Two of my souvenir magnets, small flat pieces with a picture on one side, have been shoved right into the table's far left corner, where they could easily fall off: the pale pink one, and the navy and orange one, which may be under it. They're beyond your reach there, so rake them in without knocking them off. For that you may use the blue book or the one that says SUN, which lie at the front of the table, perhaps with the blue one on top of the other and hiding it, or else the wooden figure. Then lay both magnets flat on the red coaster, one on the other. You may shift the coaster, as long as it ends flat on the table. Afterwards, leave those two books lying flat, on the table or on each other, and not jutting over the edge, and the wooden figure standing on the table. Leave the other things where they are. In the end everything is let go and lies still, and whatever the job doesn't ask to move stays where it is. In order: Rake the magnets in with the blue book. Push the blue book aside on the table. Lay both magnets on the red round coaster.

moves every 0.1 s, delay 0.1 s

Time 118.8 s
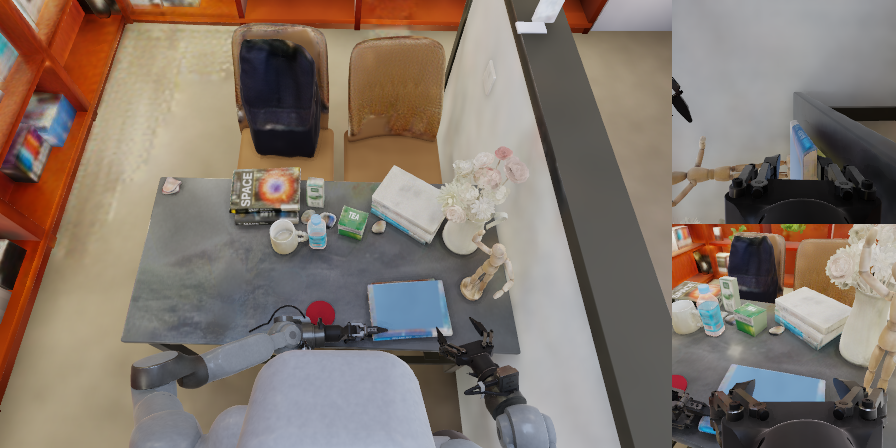C563 R575770313478555580596500527090e590705163 L538814318599513507487599498035e401754273

L500497502500500499473
L500497502500500499487
L500498502501500500487
L501498502501500500487
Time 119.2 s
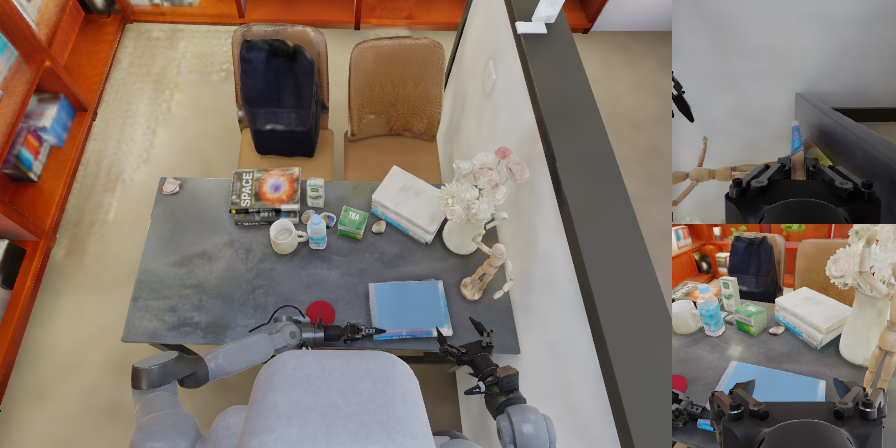C563 R575770313478555580596500527090e590705163 L538814318599512507488599498015e401753273

L497481501
L492464501
L495468502
L503481501e497500496
L503494499e501503495
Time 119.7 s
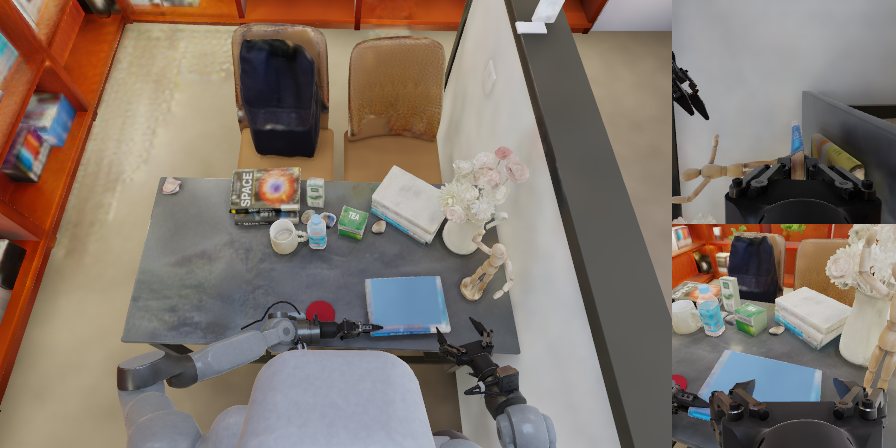C563 R575770313478555580596500527090e590705163 L535806318599513507487599499015e396750272

L502497499
L502496500
L502496500
L502496500
L502497500
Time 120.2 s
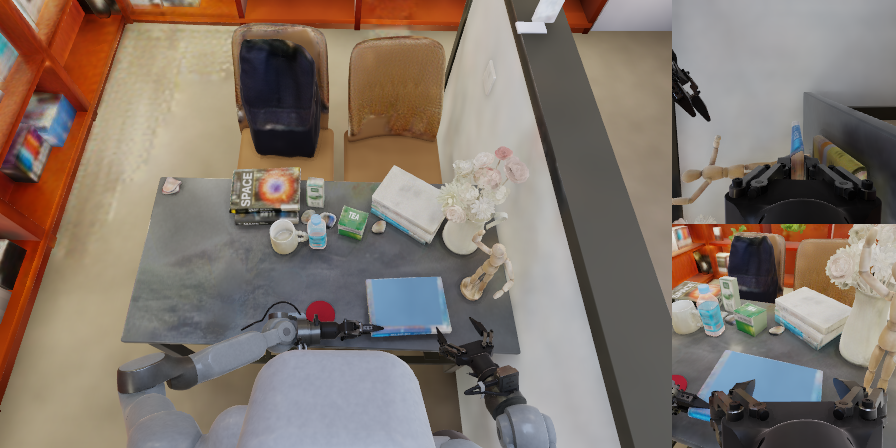C563 R575770313478555580596500527090e590705163 L535806318599513507487599499015e396751271

L501498501
hold
hold
hold
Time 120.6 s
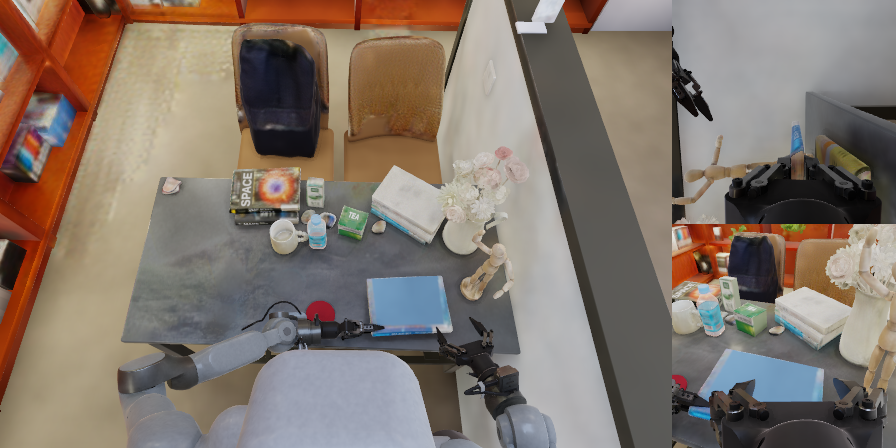C563 R575770313478555580596500527090e590705163 L536805318599512507488599499015e395751271

hold
L491500498500496500490
L481500497500493500490
L471501493499490501490
L468500493499488500490
L467499491499488500490
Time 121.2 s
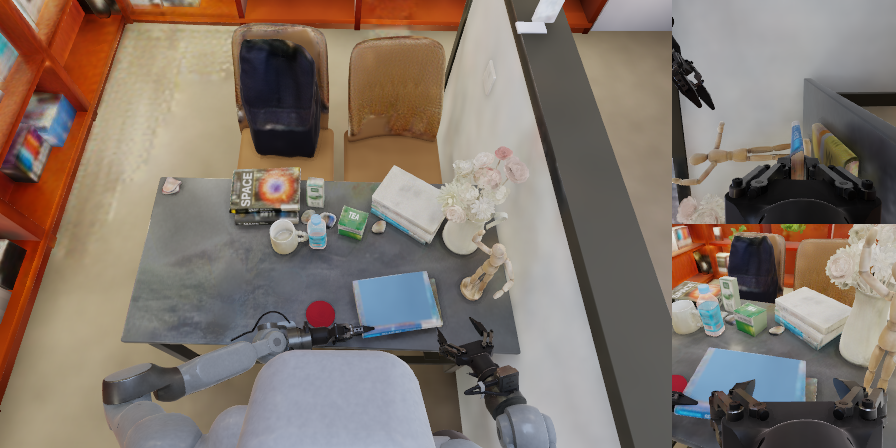C563 R575770313478555580596500527090e590705163 L527805318597513519487599498015e389749264

L467499491499488500490
L467498492499488500490
L467498491499488500490
L466498491500488500490
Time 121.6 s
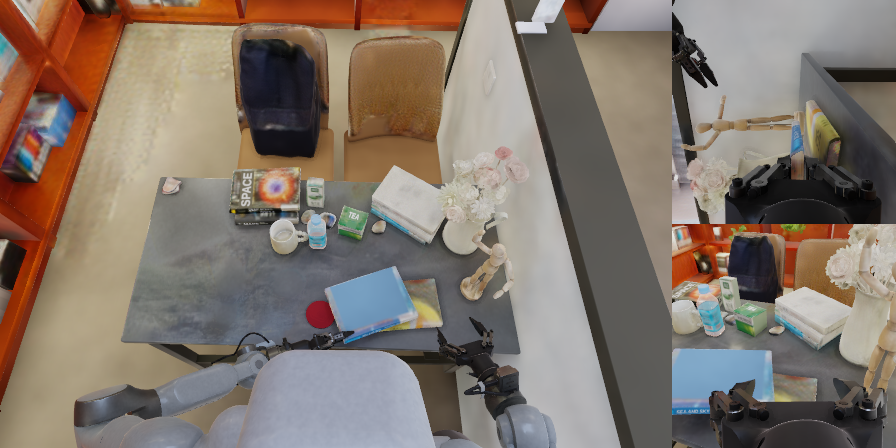C563 R575770313478555580596500527090e590705163 L512806315592513536488599494015e379745253

L466498491500488500490
L466499492499488500490e486489473
L466499492499488500490e488489473
L466499494500488500490
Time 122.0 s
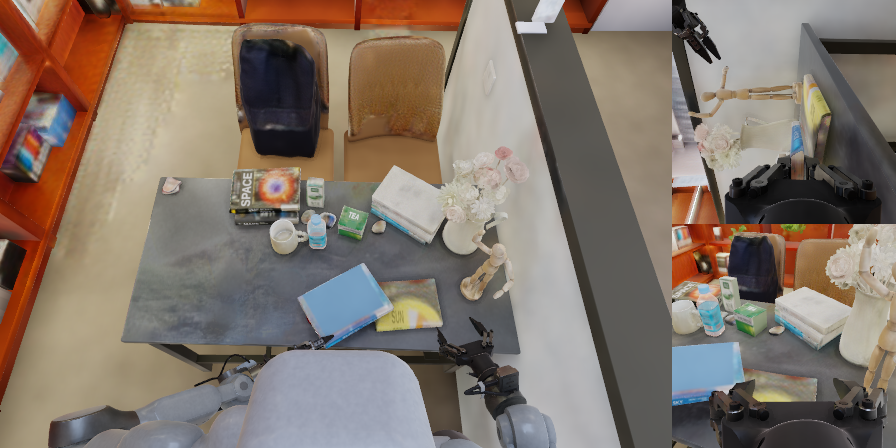C563 R575770313478555580596500527090e590705163 L498805312584514553489599492015e373739243

L466499495500488500490
L465499496499488501490
L465500496499489501490
L466498499499489500490
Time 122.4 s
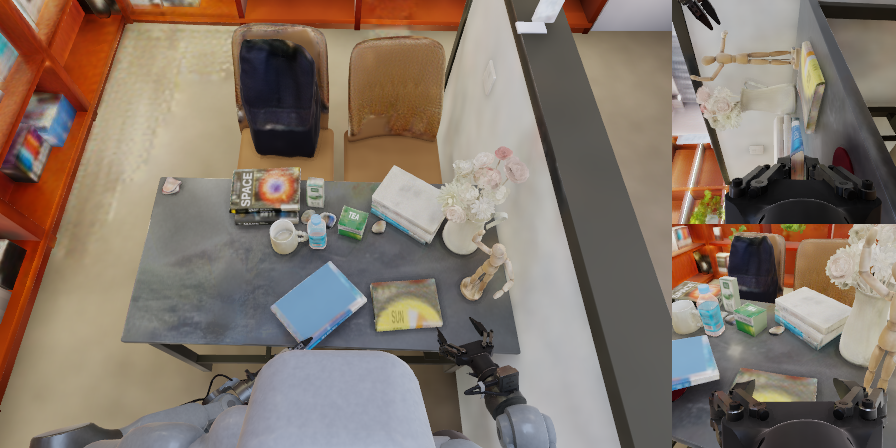C563 R575770313478555580596500527090e590705163 L483805311573514567490599490015e369734235

L465499500499488501490
L465498502500489501490
L466498502499489501490
L465498505499489501490e495489485
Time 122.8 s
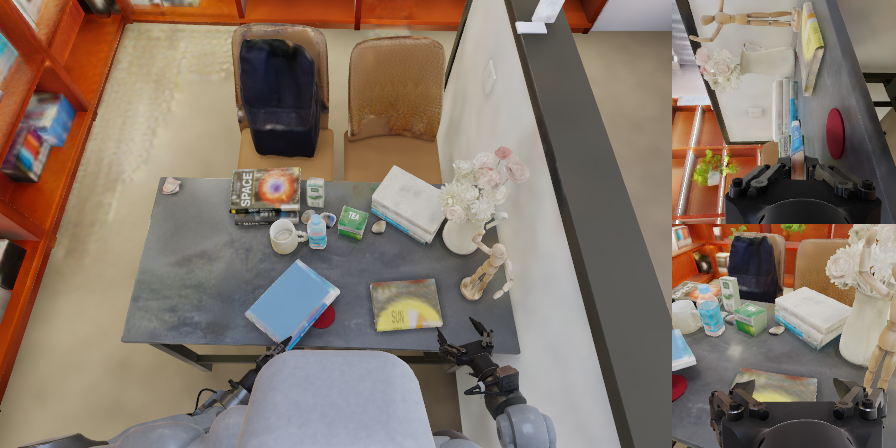C563 R575770313478555580596500527090e590705163 L468804312560515579492599487015e366729231

L466497505499490501490e496490484
L465497507499489501490
L465496509499489501490
L467496509499490501490
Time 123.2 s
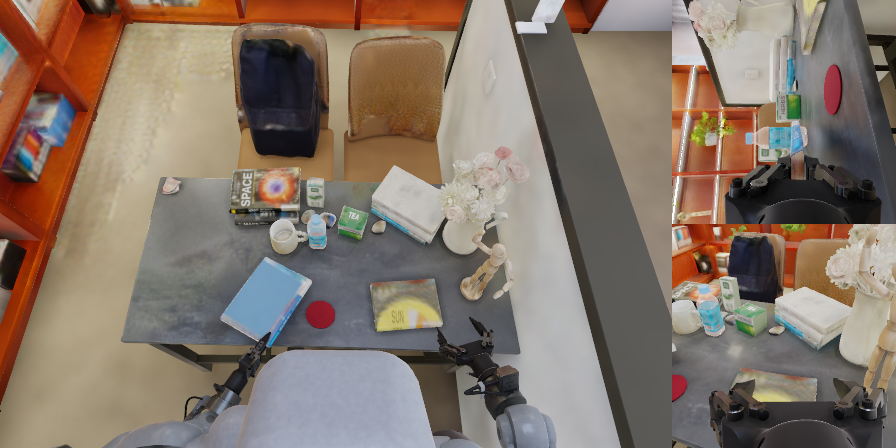C563 R575770313478555580596500527090e590705163 L454803315546517587494598484015e364725226

L467496510500491501490
L467496511499491501490e497491490
L466496512499491502490e498491489
L466496512499491501490
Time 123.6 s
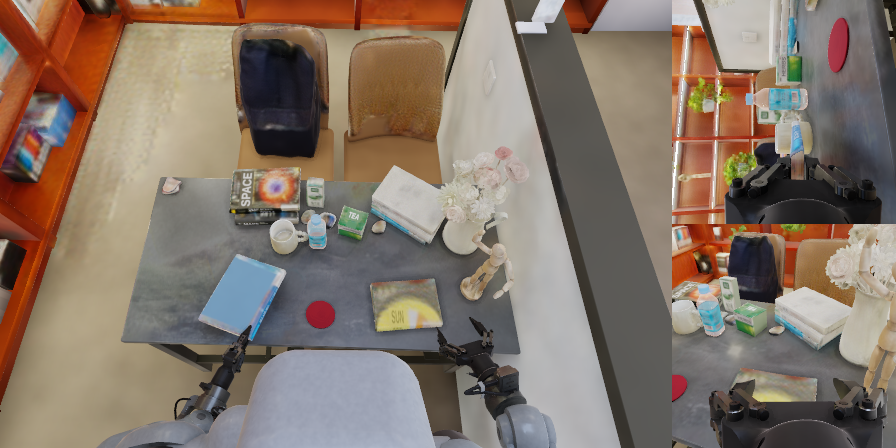C563 R575770313478555580596500527090e590705163 L440801319533519593495598482015e362722224

L467496513499491501490
L468495514499492502490
L468495514499493501490
L468495516499493501490
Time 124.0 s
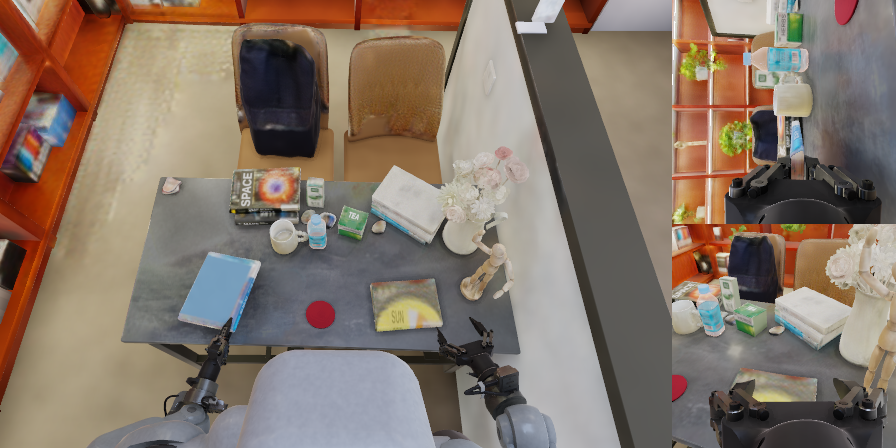C563 R575770313478555580596500527090e590705163 L426800325520521596497598479015e361718222

L469495516499493501490e498493495
L469495517499493501490e498493495
L468496517498494501490
L469495518498495501490
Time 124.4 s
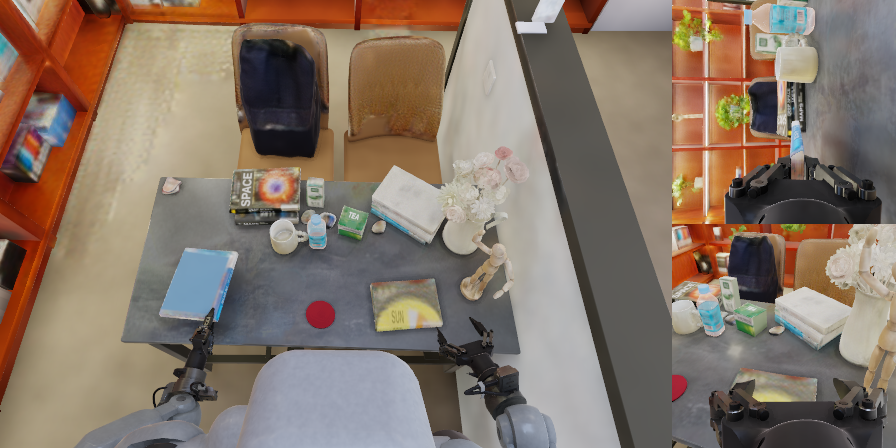C563 R575770313478555580596500527090e590705163 L413799331510523597500597476015e360715222

L469494519498495501490
L470495520498495501490e498495500
L470494521499495502490e499497499
L469494521499495501490
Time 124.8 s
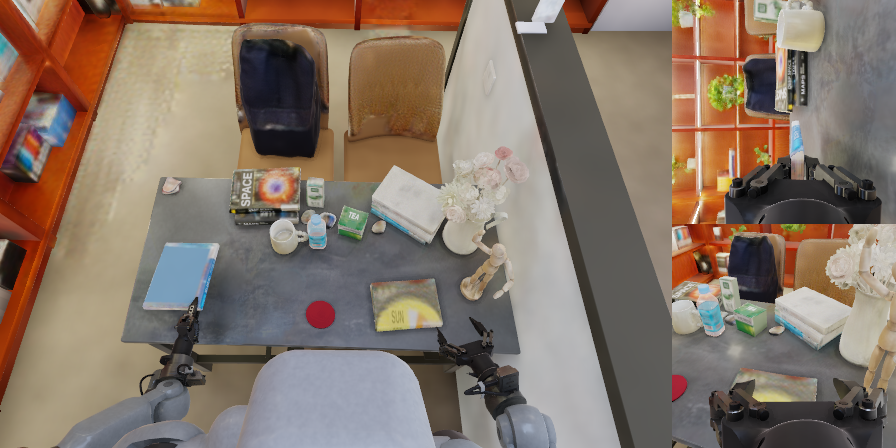C563 R575770313478555580596500527090e590705163 L401797339502526596502596474015e358712224

L470496521498495501490
L471493525498496502490
L472493527498496501490
L472492528498496501490
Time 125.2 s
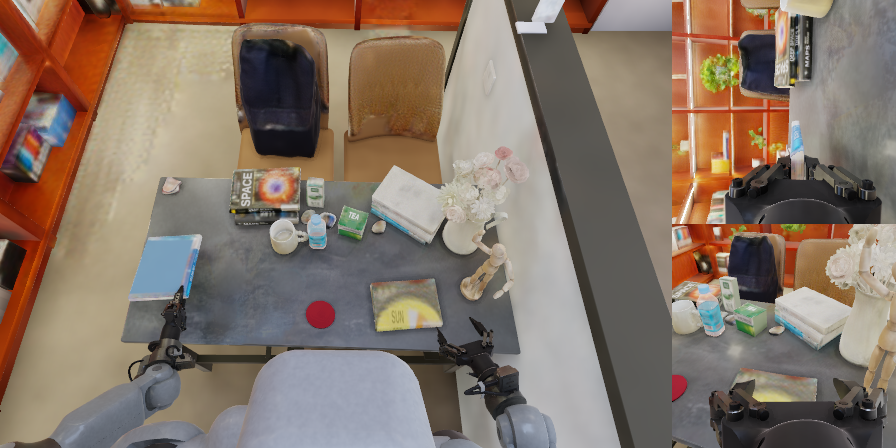C563 R575770313478555580596500527090e590705163 L390795347495530595504595470015e358710225

L473492528497496501490
L475492530497497501490
L477491531497497501490e502508504
L477491532497497501490e503511505
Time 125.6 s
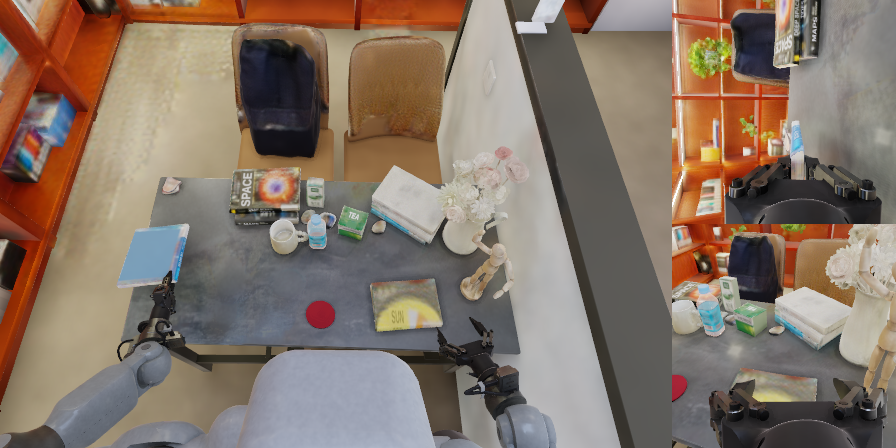C563 R575770313478555580596500527090e590705163 L380794358490535593506594465015e357710228

L478491533497497501490
L480490534497498501490
L482491534497498501490
L484492534496498500490
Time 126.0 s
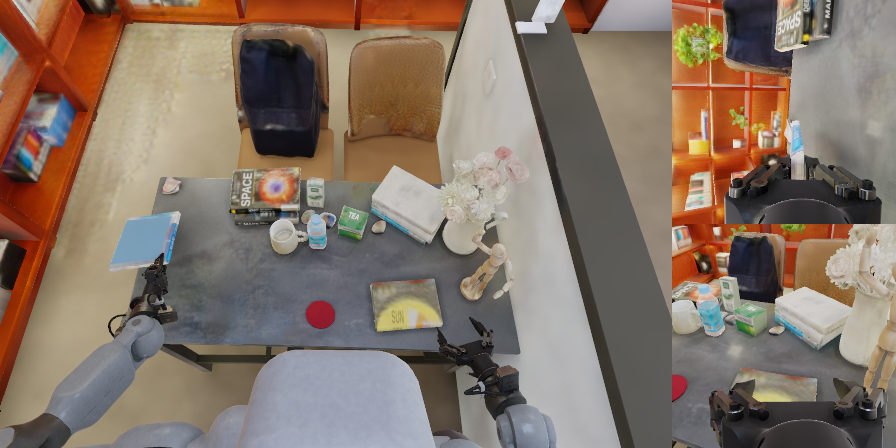C563 R575770313478555580596500527090e590705163 L373791371487540591507591460015e359715232

L484492535496498500490
L485491536496499501490
L486492535495499500490
L487492532496499500490
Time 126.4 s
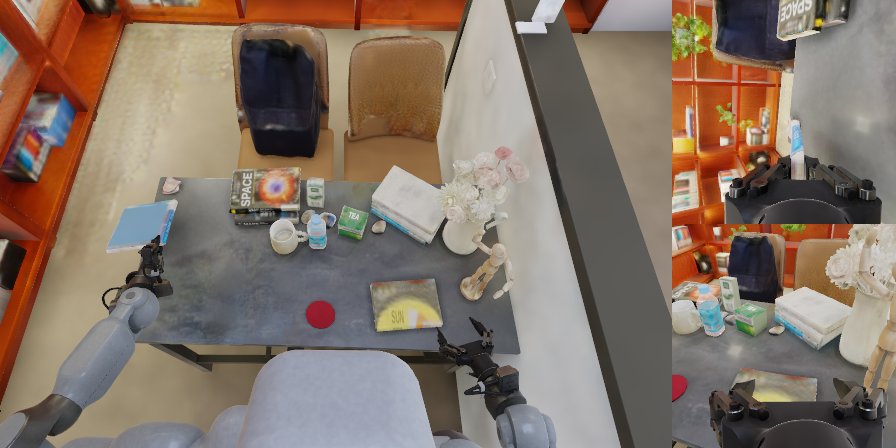C563 R575770313478555580596500527090e590705163 L369790384486547587509588454015e361721239

L488492528497499501490
L490495522497499501490
L492496512
L493496510498499501490
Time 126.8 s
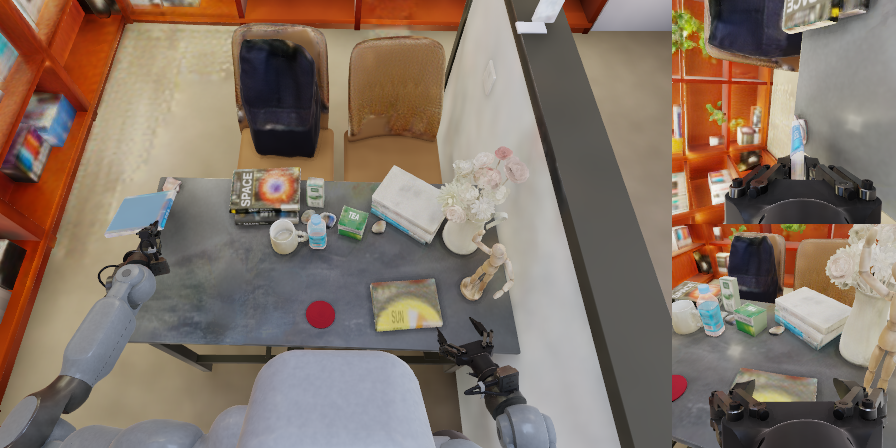C563 R575770313478555580596500527090e590705163 L367788394486551585510586450015e364725247

L493498510e505507509
L494496512499500500490e505507508
L493497509
L492496508499499501490
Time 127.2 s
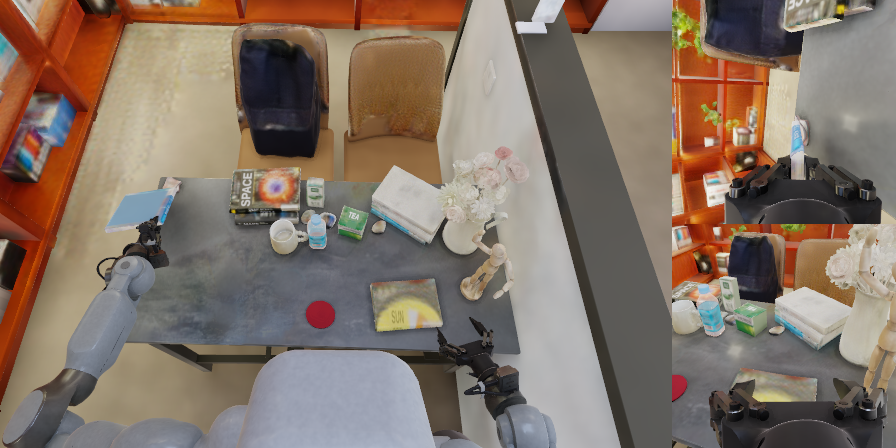C563 R575770313478555580596500527090e590705163 L366787398486553584510585448015e366728250

L493497507
L494497507498500501490
L495498507
L495497505
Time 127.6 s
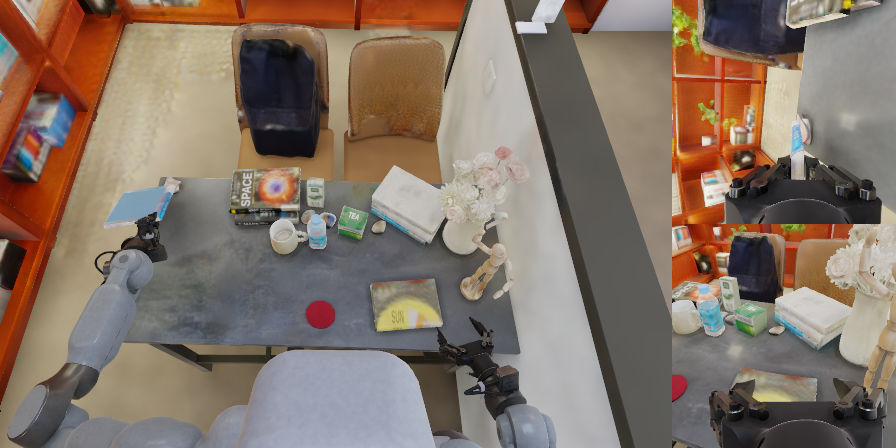C563 R575770313478555580596500527090e590705163 L365787401486554583510584447015e366728253

L496499501
L496500499
L496500500
L496500500
L497499500
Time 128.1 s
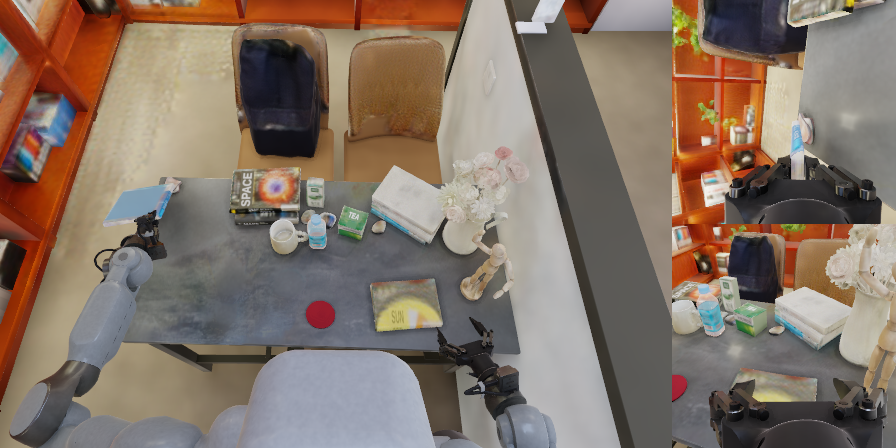C563 R575770313478555580596500527090e590705163 L364787402486555583510584446015e367728254

hold
hold
L496497514498499499490
L493496528495499499490
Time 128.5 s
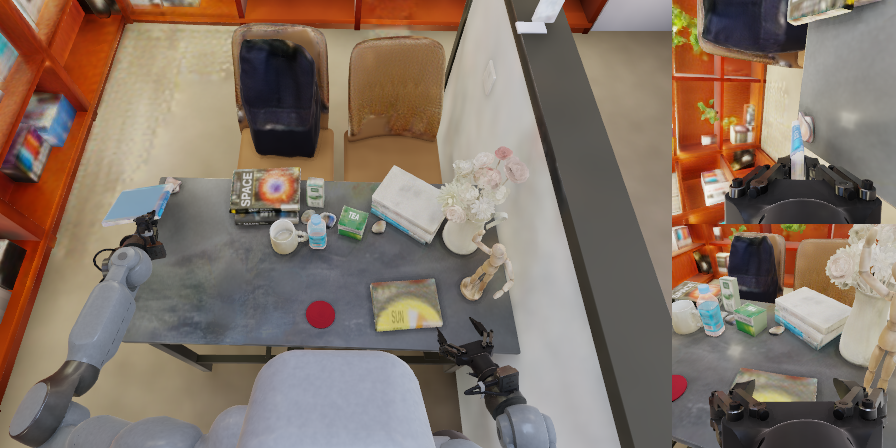C563 R575770313478555580596500527090e590705163 L363787403485556582510583445015e367728256

L491492536496499499490
L489493535496499499490
L490495531495498499490
L491496526496498499490
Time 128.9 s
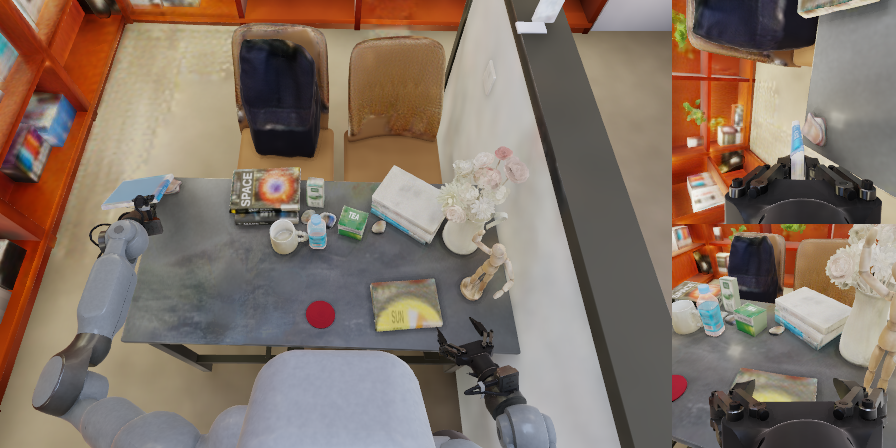C563 R575770313478555580596500527090e590705163 L361784416486561578511579440015e373729269

L493496521497499499490
L495500511
L496500509
L498501510498500500490
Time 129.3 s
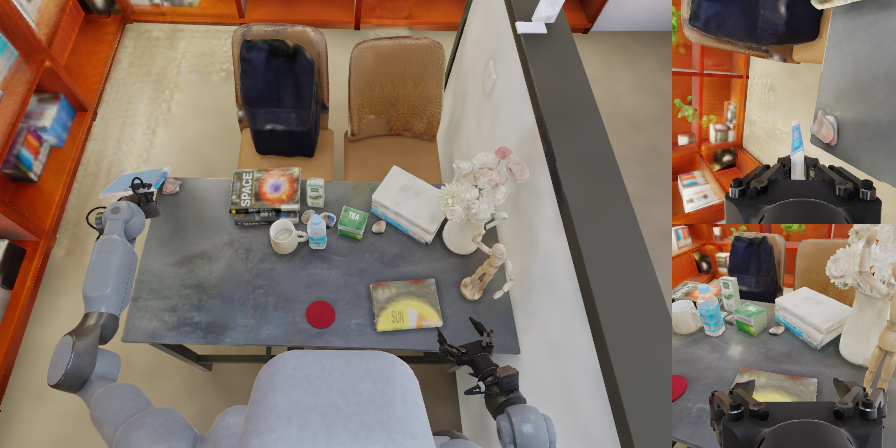C563 R575770313478555580596500527090e590705163 L358783423485564575513577437015e377728279

L499499511
L498498509
L498500507498499499490
L499500507
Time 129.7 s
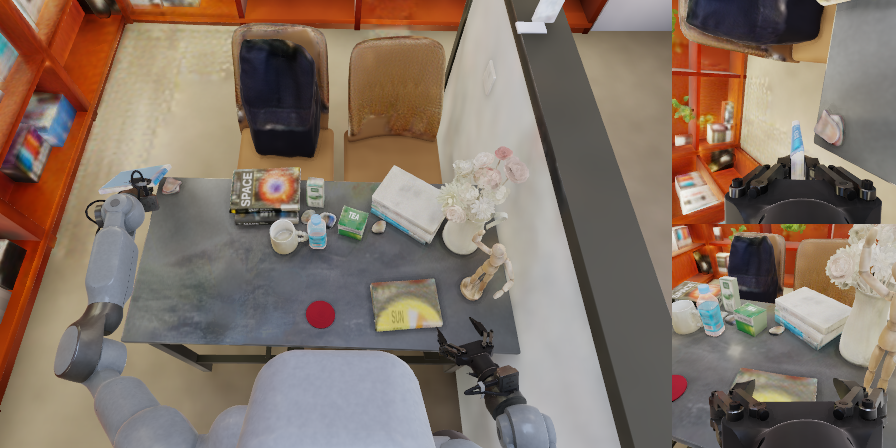C563 R575770313478555580596500527090e590705163 L357783427485566574513575436015e380726284

L500498508
L498500507
L499501504
L501500502
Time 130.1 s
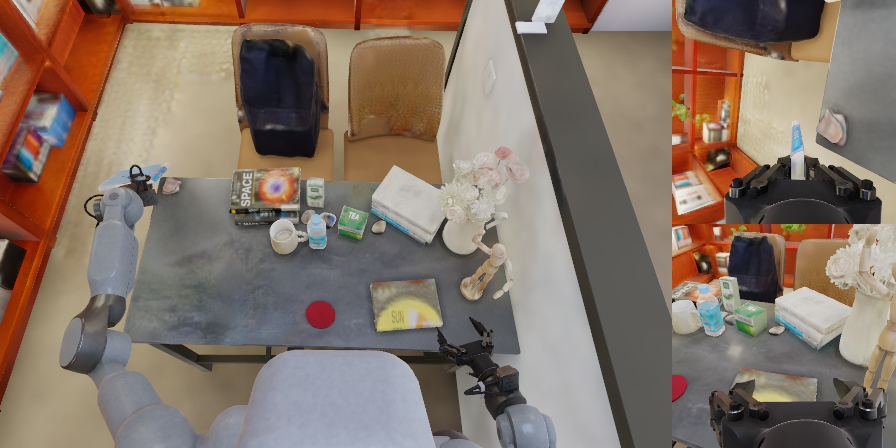C563 R575770313478555580596500527090e590705163 L356782429485567573514575435015e382725287

L502500501
L502500501
L502500501
hold
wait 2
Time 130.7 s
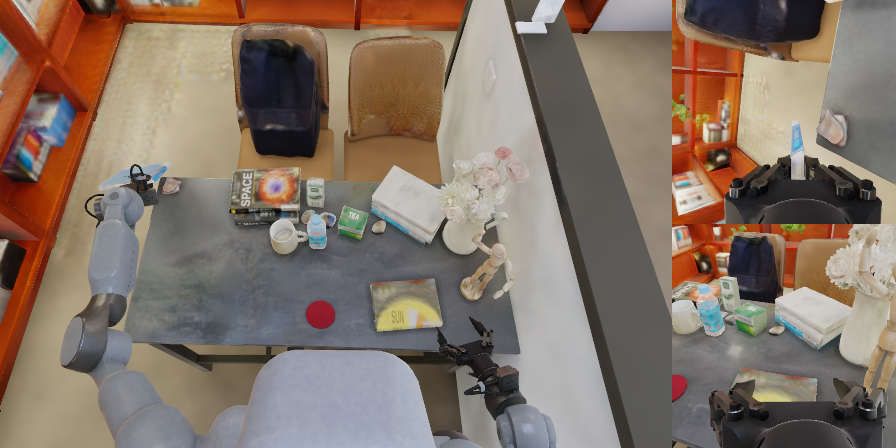C563 R575770313478555580596500527090e590705163 L357782430485567573513575435015e382725288

hold
L507504502
L513509503
L521515503
L524519503
L526520504
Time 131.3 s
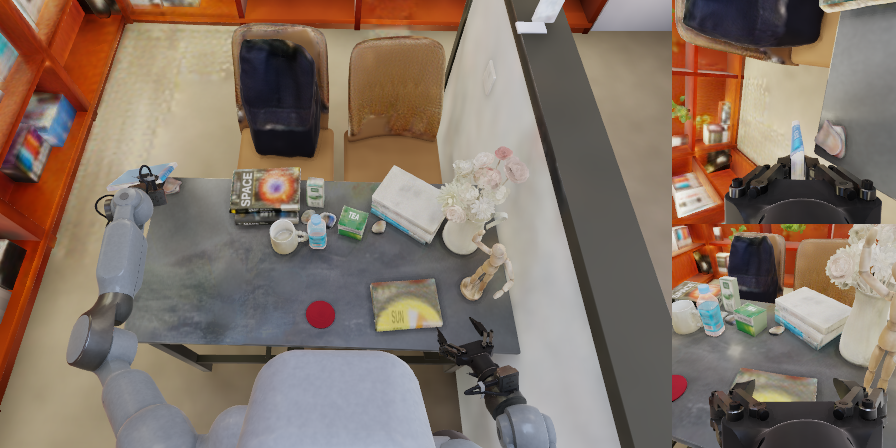C563 R575770313478555580596500527090e590705163 L363786431485566573514575435015e385727289

L526520504
L519517495
L514513487
L509507481
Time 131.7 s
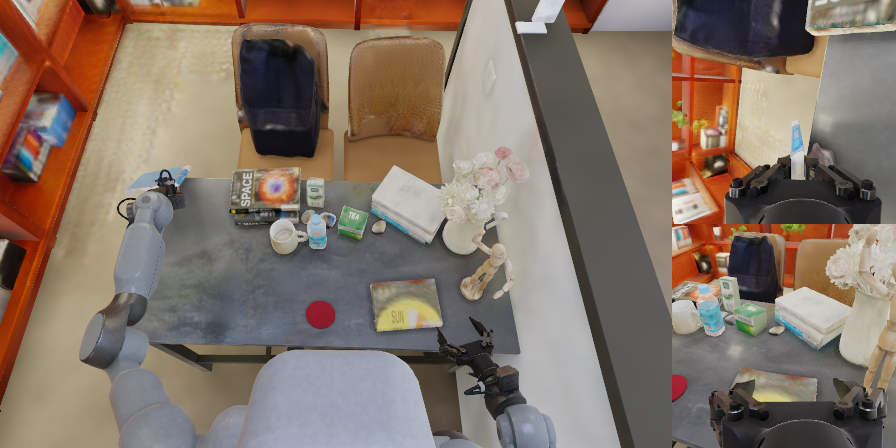C563 R575770313478555580596500527090e590705163 L372792432485566573514575435015e387731289

L507503477
L505504471
L506506468498501500490
L507507465
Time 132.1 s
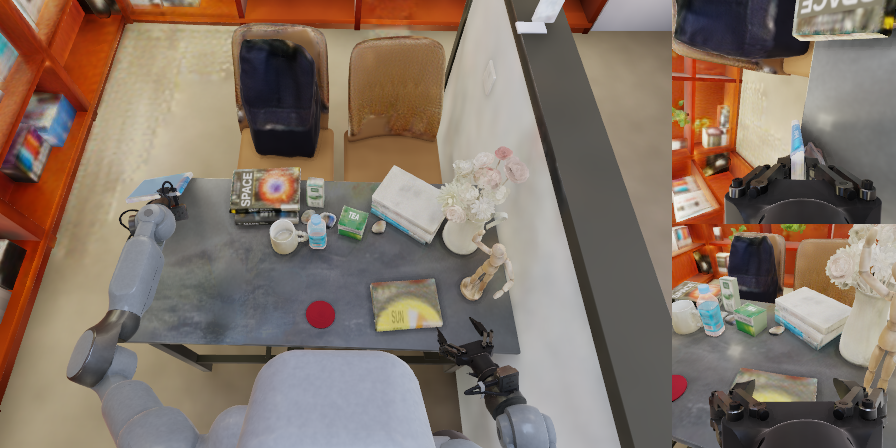C563 R575770313478555580596500527090e590705163 L374792423485565574513576436015e382733280

L507507463499502500490
L507507462
L506508461499502500490
L507508461499503500490
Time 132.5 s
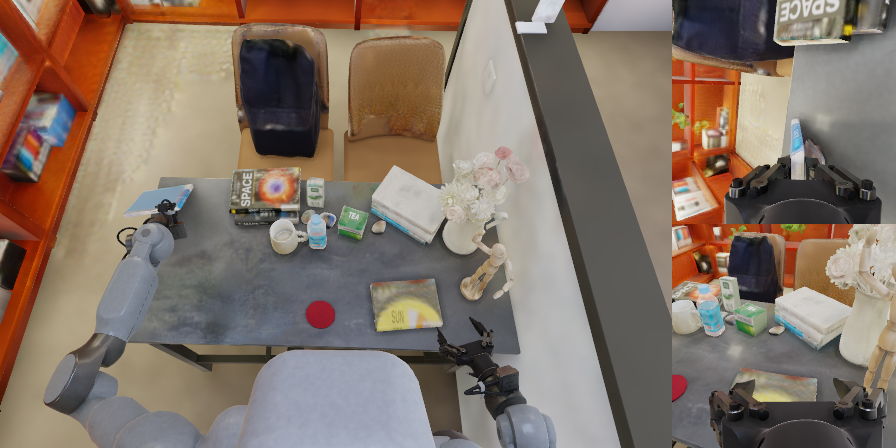C563 R575770313478555580596500527090e590705163 L376792410486565575512576436015e374733267

L507508460
L506508460499502499490e488497466
L507508461e489495466
L506508460499502500490
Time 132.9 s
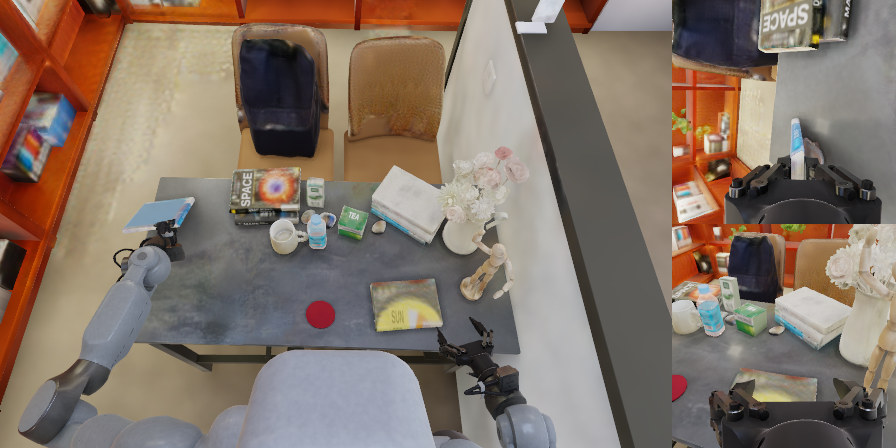C563 R575770313478555580596500527090e590705163 L378792396488564576510577437015e368730254

L506508460
L506509460498502500490
L506508460
L505508459499502500490
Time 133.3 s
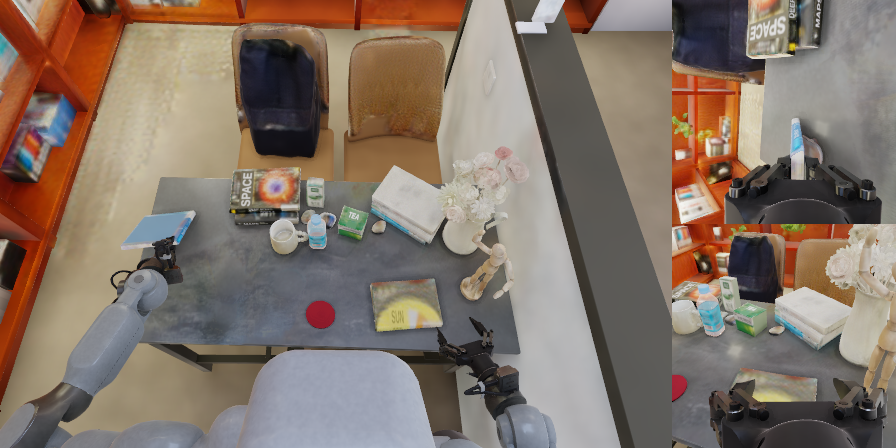C563 R575770313478555580596500527090e590705163 L379793381490563577508578438015e363724242

L506509459e491481473
L506509459e492480475
L506508460498502499490
L505508460
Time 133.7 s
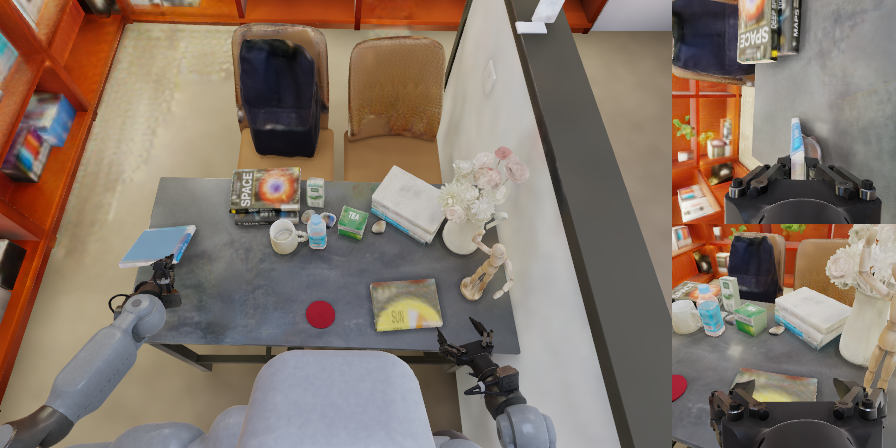C563 R575770313478555580596500527090e590705163 L381793367491562578507579439015e359714233

L505509459498502500490
L506509458
L505510458498502500490e494463496
L506510458e497473491
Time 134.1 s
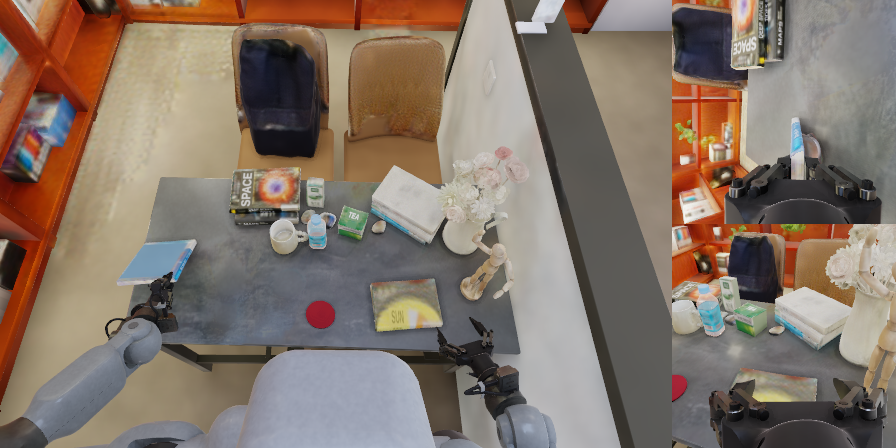C563 R575770313478555580596500527090e590705163 L383794353493561579506579439015e355700228

L505509458498502500490
L505509458
L503508458498501500490
L505489475
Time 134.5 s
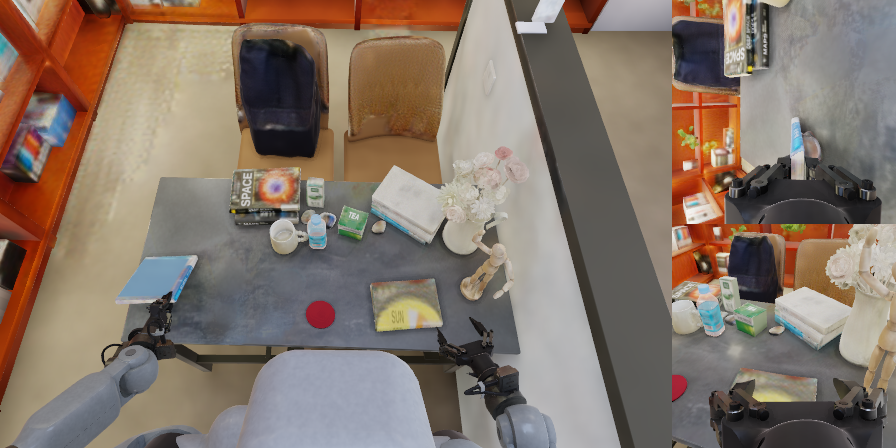C563 R575770313478555580596500527090e590705163 L385794339495560580503580440015e356695218

L506471490499500499490
L516481493505500499490e508505479
L524499489510501501490
L528518481509501500490
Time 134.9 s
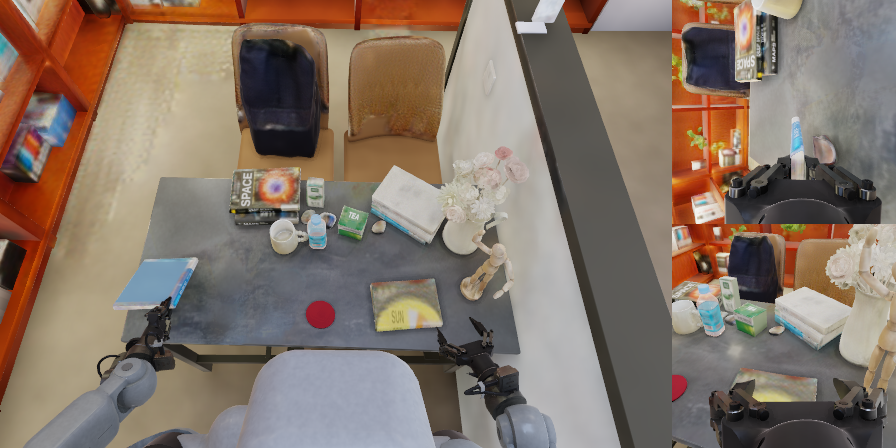C563 R575770313478555580596500527090e590705163 L389788333495556583503583444015e360697206

L526521482509501500490
L523521484509501500490e514533484
L523521484509501500490e522540474
L523521484509500500490
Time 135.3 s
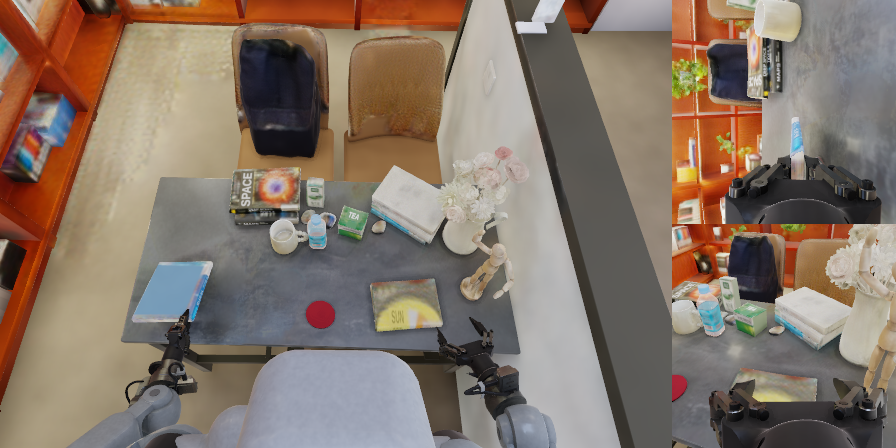C563 R575770313478555580596500527090e590705163 L400795327497543590502590457015e363707203

L523520484509500500490
L522521484509500500490
L522521484509501500490e536535474
L523521484509501501490e539534474
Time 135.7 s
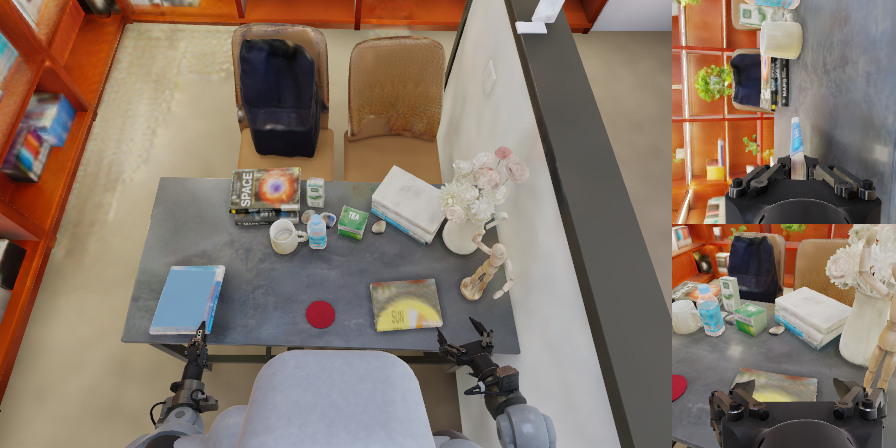C563 R575770313478555580596500527090e590705163 L410802321498530596502596470015e374722195

L520521483509500501490
L521521484509500500490
L522522484509500500490
L523522483509501501490e537527491
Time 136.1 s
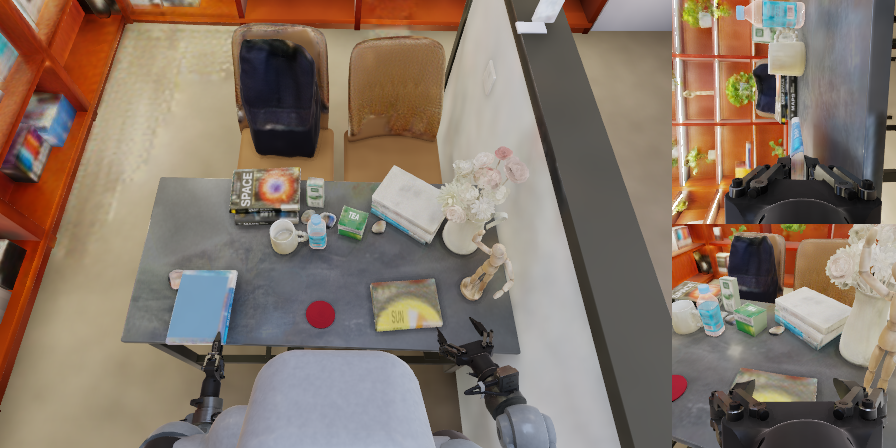C563 R575770313478555580596500527090e590705163 L420809315498515599502599485015e388734188

L522521484508501501490e536524494
L511515489504500501490
L508514493503500501490
L510513494504500500490
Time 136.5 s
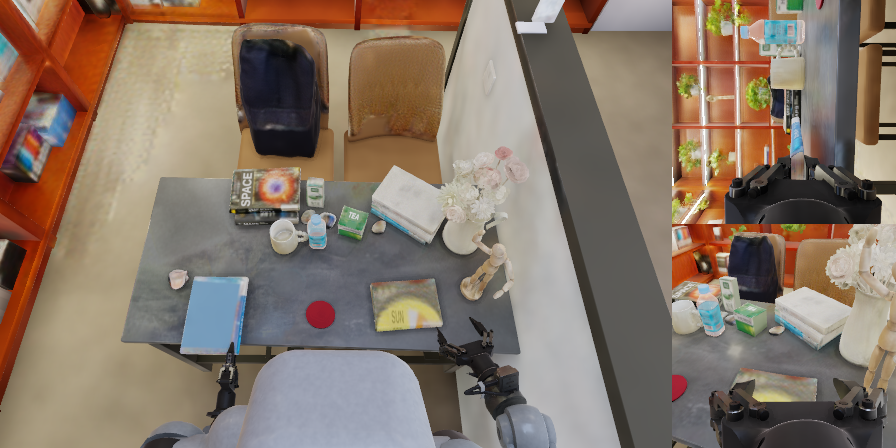C563 R575770313478555580596500527090e590705163 L427815310499505600501600495015e400743186

L513516492503501500490
L507511494
L503509497
L503508498
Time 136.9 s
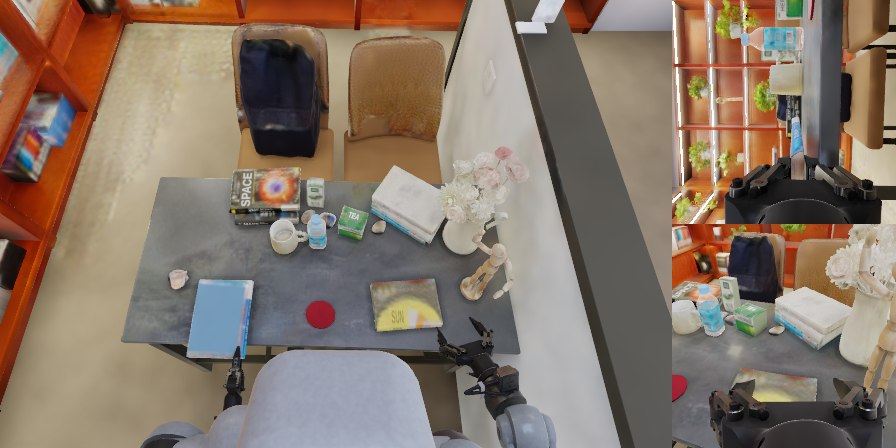C563 R575770313478555580596500527090e590705163 L430820308499501600501600499015e405747188

L504509498
L504508498
L503507499
L503507499
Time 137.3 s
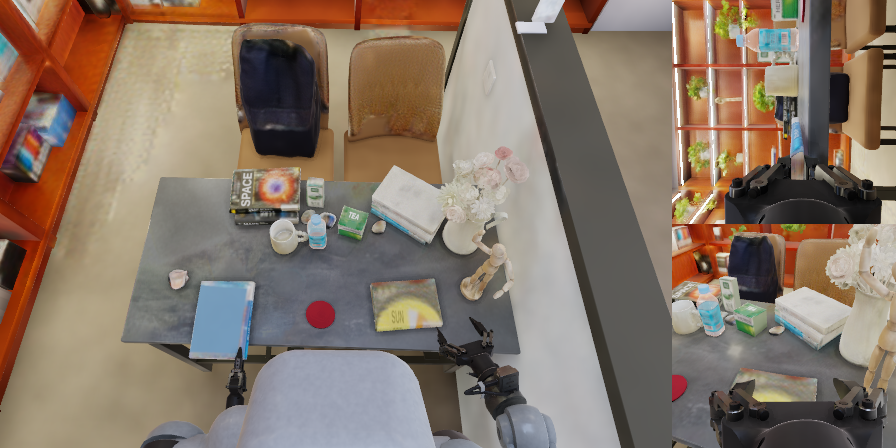C563 R575770313478555580596500527090e590705163 L431823308499501600501600499015e406749189

L503507498
L502505498
L502503498
L502503498
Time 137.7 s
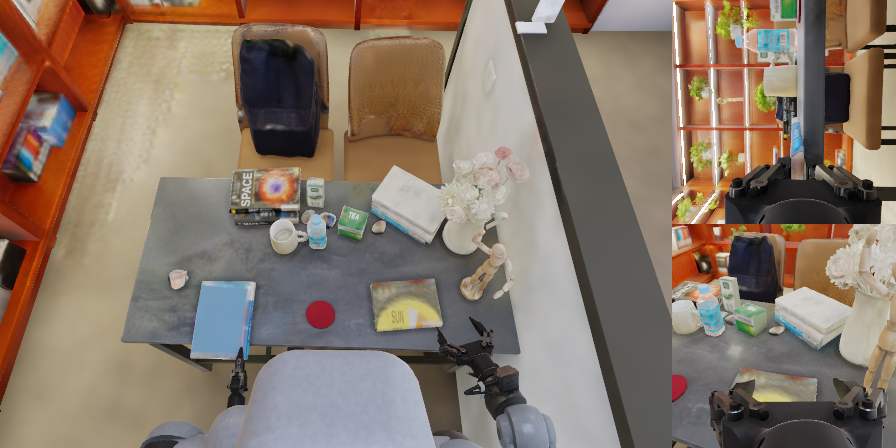C563 R575770313478555580596500527090e590705163 L432824308499500600500600500015e408750190

L502503497
L502503497
L502503497
L502503498
L502502498
L501502498
L501502498
L501502498
L501501499
L500501499500500500531
L500501499500500500531
L499501499500499500525
L498499501501499500508
